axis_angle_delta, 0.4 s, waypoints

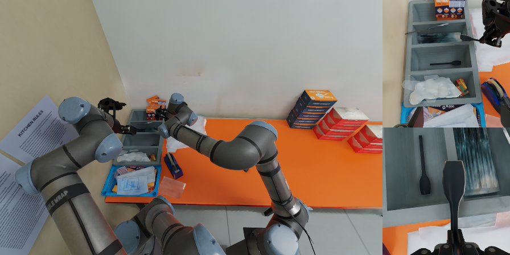R 625 231 129, 4 30 -95, 100 -8 2, 7. L 374 361 409, 46 -3 -89, -2 -100 2, 88. Camera -80 46 975, 66 1 -75, 2 -100 0

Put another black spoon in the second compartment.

right position: -4.8 14.1 0.4; rotation: 0.58 0.09 0.81 7.4; gripper: 0.0
left gripper: 8.8
